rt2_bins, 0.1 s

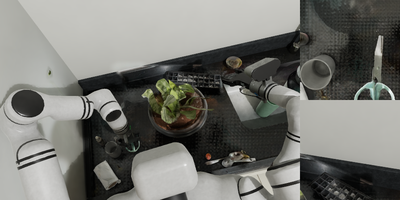R 431 -326 246, 79 21 -57, 27 -96 2, 62. L 277 123 131, -3 0 -100, 15 -99 0, 13. Camera 1 1 960, 49 1 -87, -18 -98 -11

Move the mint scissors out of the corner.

0 128 128 128 128 128 128 0 118 126 129 128 128 126 255
